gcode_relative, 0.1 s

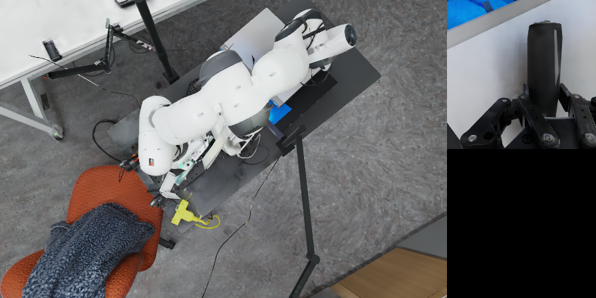R 607 4 167, -20 43 -88, 43 84 31, 45. Camera 38 -298 1249, 12 15 -98, 78 -62 0

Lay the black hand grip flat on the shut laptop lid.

G91 G1 X0.2 Y0.1 Z-2.8 A0.0 B0.0 C0.0 S4.9
